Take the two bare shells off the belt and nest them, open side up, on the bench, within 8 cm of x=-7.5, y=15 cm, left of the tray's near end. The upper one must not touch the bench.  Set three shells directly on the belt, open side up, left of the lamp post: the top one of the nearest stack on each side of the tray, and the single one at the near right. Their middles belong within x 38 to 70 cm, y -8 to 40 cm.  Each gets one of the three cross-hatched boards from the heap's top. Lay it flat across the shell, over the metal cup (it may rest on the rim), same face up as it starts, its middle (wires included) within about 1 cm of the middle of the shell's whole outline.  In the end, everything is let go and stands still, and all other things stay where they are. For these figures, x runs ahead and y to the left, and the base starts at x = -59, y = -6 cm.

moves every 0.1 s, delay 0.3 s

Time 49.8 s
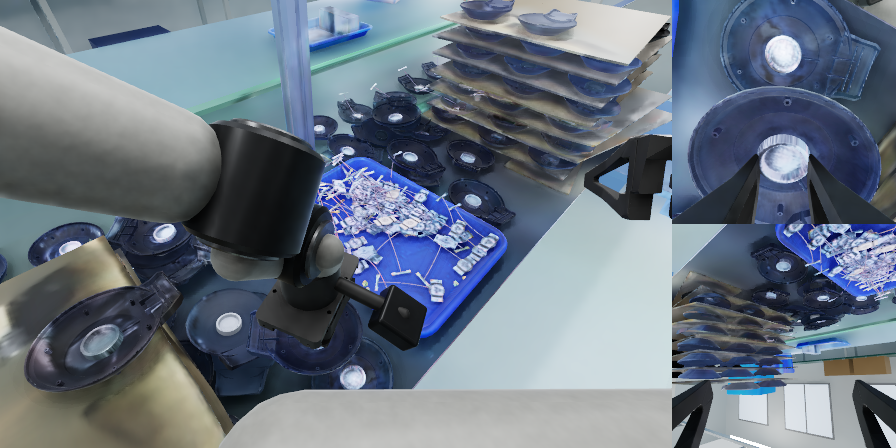C546 R576554316495563577400496497089e614565221 L494594294500600500460500408029e438490256

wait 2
L513504494501500500504
L526508488
L525509486
L518517488
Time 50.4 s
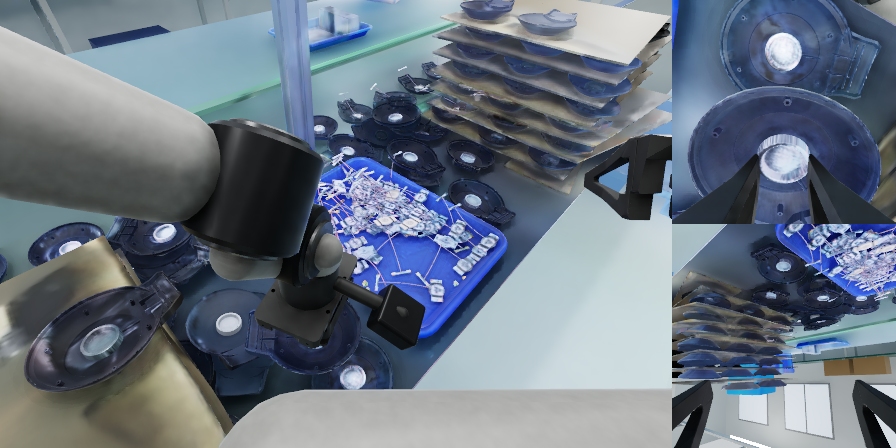C546 R576554316495563577400496497089e614565221 L495595294500600501462501408029e439490259

L515522492e525506535
L515523491e527507534
L508513496
L503512496
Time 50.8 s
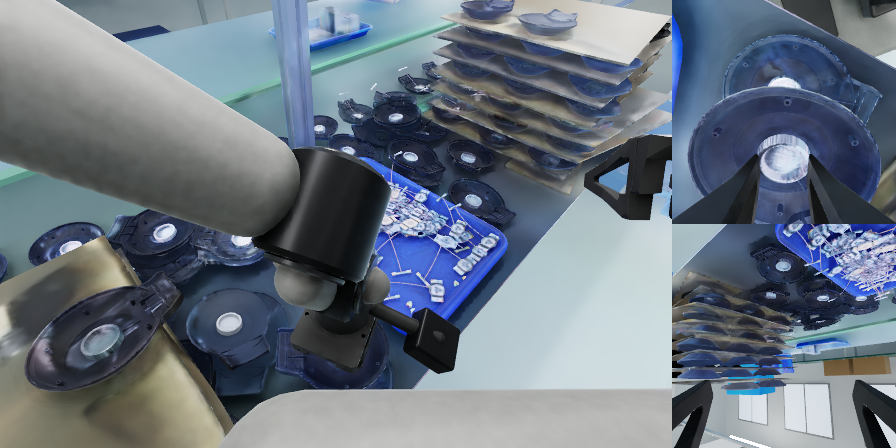C546 R576554316495563577400496497089e614565221 L504601290501600501462501408029e445491270

L501514499
L500515498
L499509498e509501506
L498507499e509499504
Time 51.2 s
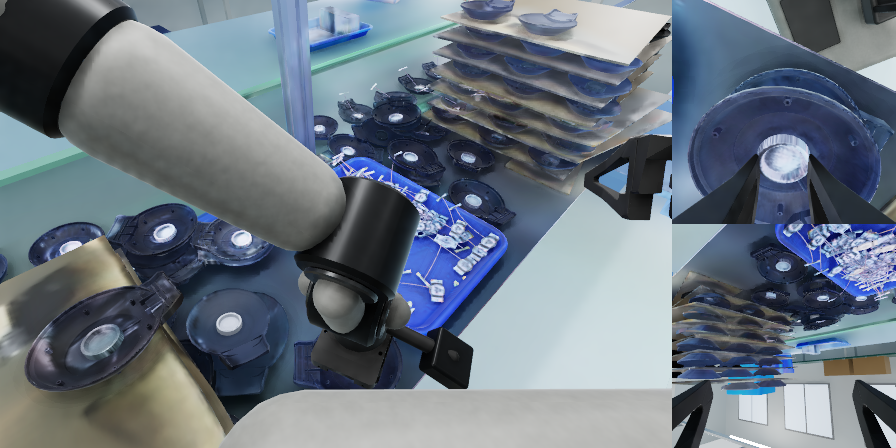C546 R576554316495563577400496497089e614565221 L507605289501600501460502408029e451493278

L501506500
L502506500
L501507498
L500506498
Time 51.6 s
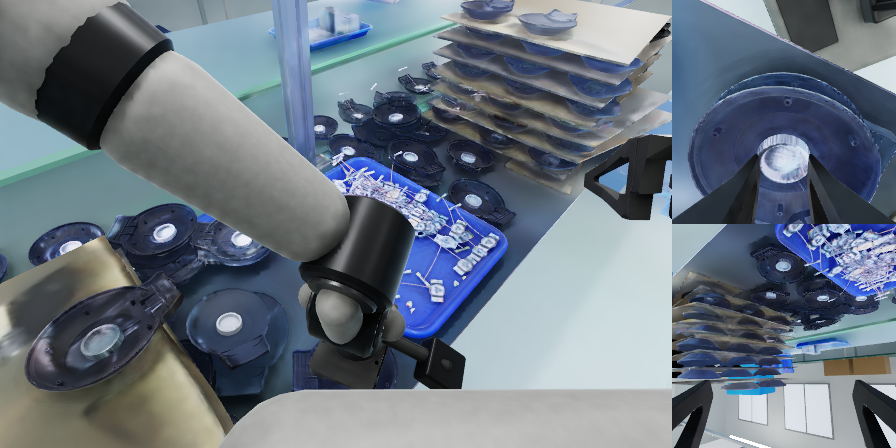C546 R576554316495563577400496497089e614565221 L506609289500600501461501408029e453495281

L500506498
L500504498
L500503498
L500503499
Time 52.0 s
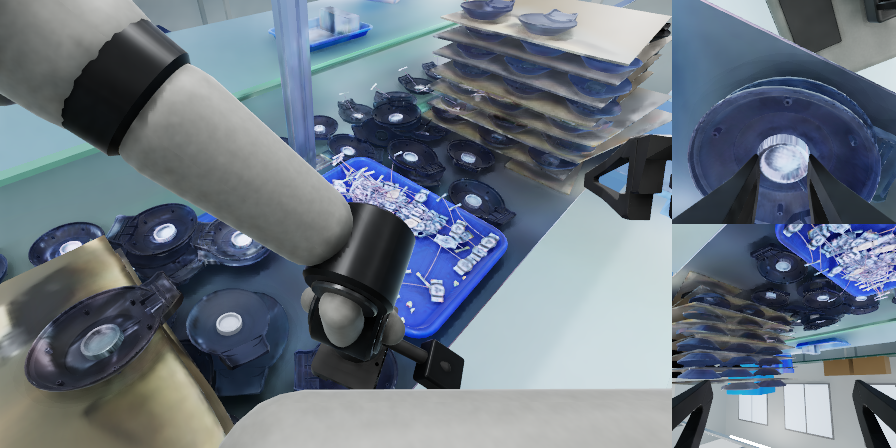C546 R576554316495563577400496497089e614565221 L506611289500600501460501408029e454496283

L500503499499500500514e505499502
L500502499499500500514e504498501
L501500499500500500510
hold
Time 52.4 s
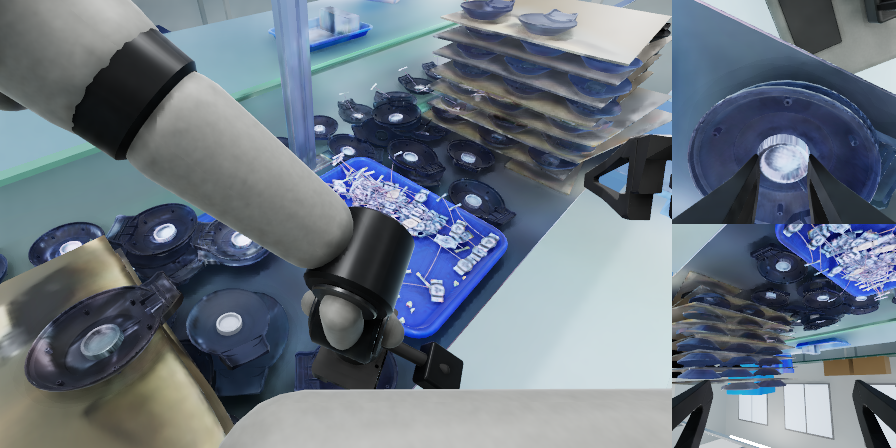C546 R576554316495563577400496497089e614565221 L506613289500600500461500408033e455497284

hold
hold
hold
hold
